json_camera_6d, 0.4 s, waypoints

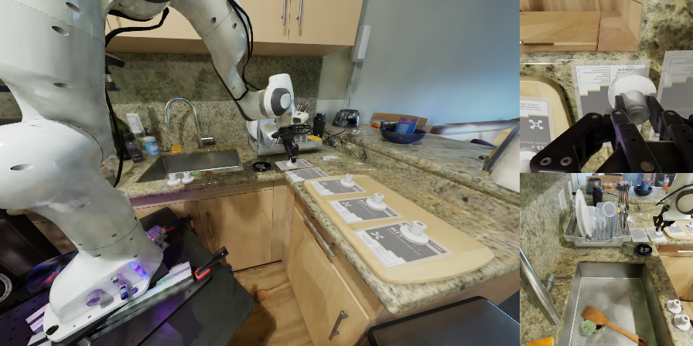R 153 -67 733, 25 83 50, -21 -46 86, 26. Camera 534, -2 -89 -46
{"arm": {"position": [0.153, -0.067, 0.733], "rotation": [-0.947, 0.316, -0.060, -0.209, -0.460, 0.863], "gripper": 0.026}}

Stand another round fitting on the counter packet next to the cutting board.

{"arm": {"position": [0.245, -0.076, 0.740], "rotation": [-0.944, 0.315, -0.094, -0.234, -0.441, 0.866], "gripper": 0.000}}
